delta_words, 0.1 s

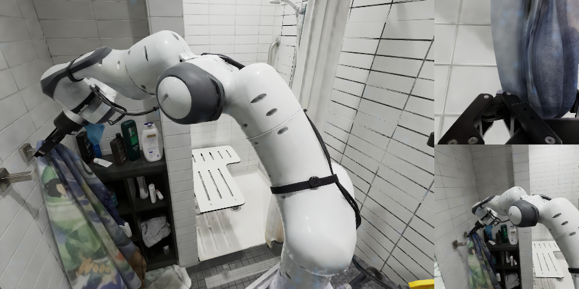R -587 357 624, -73 65 -22, 30 1 -95, 50. Camera 654, 0 47 88, 100 0 0

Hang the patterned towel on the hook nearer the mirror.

R right 38 up 25 away 10 tipnear 1 cw 1 close 40
